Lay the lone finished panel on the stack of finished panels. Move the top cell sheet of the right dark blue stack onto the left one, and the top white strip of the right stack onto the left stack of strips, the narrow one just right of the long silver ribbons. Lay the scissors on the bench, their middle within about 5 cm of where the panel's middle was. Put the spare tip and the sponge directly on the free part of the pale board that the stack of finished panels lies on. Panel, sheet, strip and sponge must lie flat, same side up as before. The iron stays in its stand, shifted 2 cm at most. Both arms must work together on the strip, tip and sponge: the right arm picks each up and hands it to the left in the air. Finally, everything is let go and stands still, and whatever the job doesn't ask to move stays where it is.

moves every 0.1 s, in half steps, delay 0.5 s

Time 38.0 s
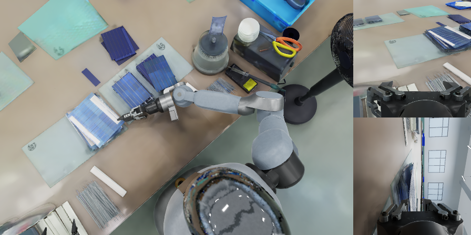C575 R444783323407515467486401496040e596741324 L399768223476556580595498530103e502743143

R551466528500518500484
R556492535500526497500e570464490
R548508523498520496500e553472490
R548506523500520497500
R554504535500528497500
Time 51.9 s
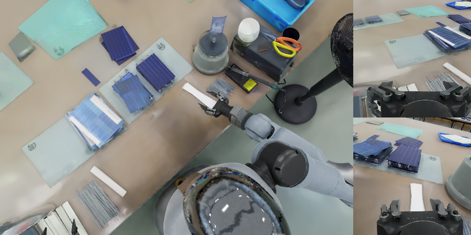C575 R536783351437553556560487579061e648719250 L399768223476556580595498530103e502743143

R512510501489504504500
R504502501
hold
hold
hold
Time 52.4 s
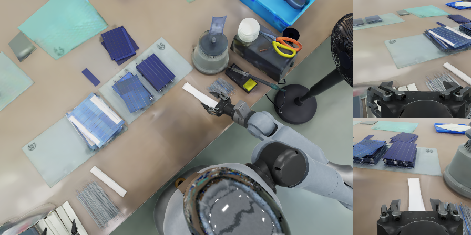C575 R539786351437557553564499577061e647720249 L399768223476556580595498530103e502743143

hold
hold
hold
R494514501
R493526502498502499500
R492528504
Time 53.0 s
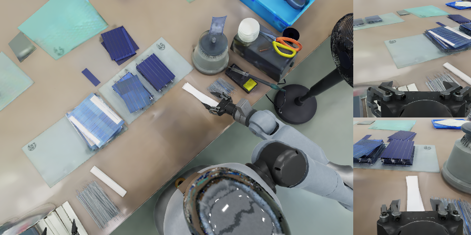C575 R540786352437557553565501576061e647720248 L399768223476556580595498530103e502743143

R492522504
R493518502
R493514502
R493514502
R495514504
R495514504
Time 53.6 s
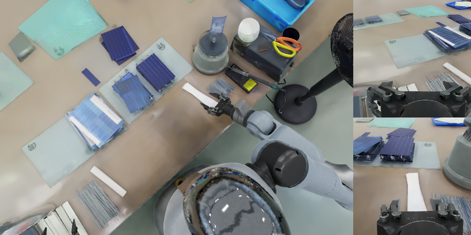C575 R538790352438558553565501576061e646723249 L399768223476556580595498530103e502743143

R496508502
R498504499
R501504498
R501504498
R500504497
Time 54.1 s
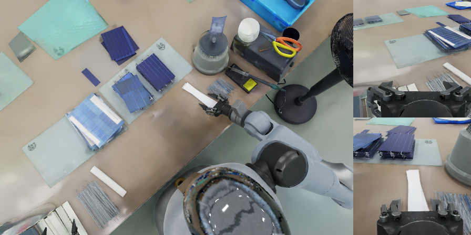C575 R537794353437557553565501576061e645725251 L399768223476556580595498530103e502743143

R500504497
R501504498
R501504498
R501504498
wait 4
R501506498
R501508498
R501506498
R501506498
R501506498
R502506497
R504506498
R504506498
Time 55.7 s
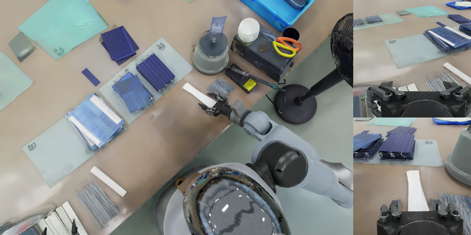C575 R536794353437557553565501576062e644725251 L399768223476556580595498530103e502743143

R504506498
R504506498
R504506498
R504506498
R504506498
R504506498
R504506498
R504496498
R505486496
R504486498
R499488502
R498490503502502501479
R498490503502502501479
R496490502502500501485
R496490502
R496494502
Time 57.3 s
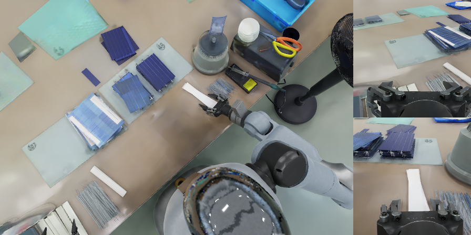C575 R537793352438558552565502576062e645725250 L399768223476556580595498530103e502743143

R498496503
R499496502
hold
hold
hold
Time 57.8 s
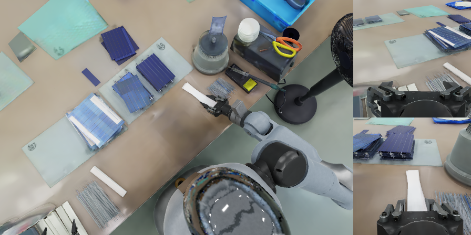C575 R537793353438558553566501575041e645725250 L399768223476556580595498530103e502743143

hold
hold
hold
hold
R500502500
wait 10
R500500500500500500490
R500500500500500500490
R500500500500500500493
hold
hold
hold
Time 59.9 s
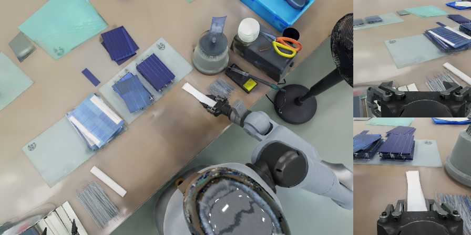C575 R537792353438558553566501575036e645725250 L399768223476556580595498530103e502743143

hold
R500500500500500500491
R500500500500500500491
R500500500500500500493
R500500500500500500495
R500500500500500500495
R500500500500500500495
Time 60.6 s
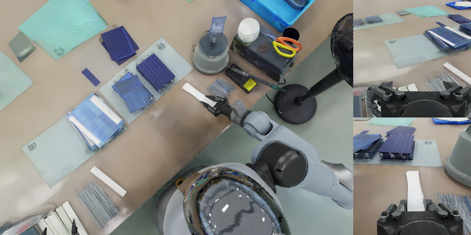C575 R537792353438558553566501575030e645725250 L399768223476556580595498530103e502743143

R500500500500500500505
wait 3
R500486500
R500474500
R500478500
R500492500
hold
hold
R491482488500490500500 L522500521500510500460
